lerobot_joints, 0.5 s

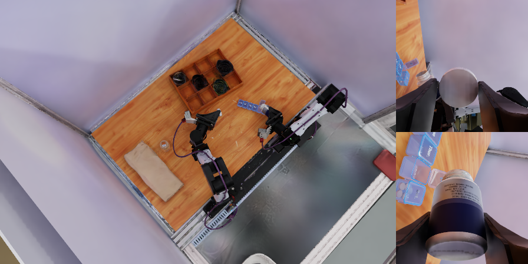R joints 91 79 28 -53 69 19, 153 -201 92, 93 -8 -35, 34 -9 93, 49. L joints -19 102 38 63 48 -90, 325 33 182, 39 -92 -1, 2 0 100, 38. Camera 90 399 1467, 17 -17 -97, -68 -73 1
{"right_j1.pos": 90.7, "right_j2.pos": 79.2, "right_j3.pos": 27.9, "right_j4.pos": -53.1, "right_j5.pos": 68.9, "right_j6.pos": 18.7, "right_grip.pos": 55, "left_j1.pos": -19.0, "left_j2.pos": 101.7, "left_j3.pos": 37.9, "left_j4.pos": 63.0, "left_j5.pos": 48.3, "left_j6.pos": -89.5, "left_grip.pos": 43}

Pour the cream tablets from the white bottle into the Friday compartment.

{"right_j1.pos": 81.9, "right_j2.pos": 67.4, "right_j3.pos": 25.4, "right_j4.pos": -40.0, "right_j5.pos": 55.9, "right_j6.pos": -4.2, "right_grip.pos": 40, "left_j1.pos": -19.0, "left_j2.pos": 101.7, "left_j3.pos": 37.9, "left_j4.pos": 63.0, "left_j5.pos": 48.3, "left_j6.pos": -89.5, "left_grip.pos": 29}
